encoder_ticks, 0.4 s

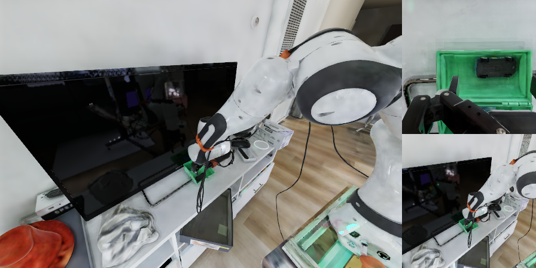R joints 60 51 -28 -110 43 156 -5, 531 297 77, 8 0 -100, -14 99 -1, 86. Camera 49 577 684, 74 -40 -54, -47 -88 2
2731,2628,1728,794,2537,3825,1985,86

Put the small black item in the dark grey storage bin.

2688,2681,1777,834,2562,3866,1954,87
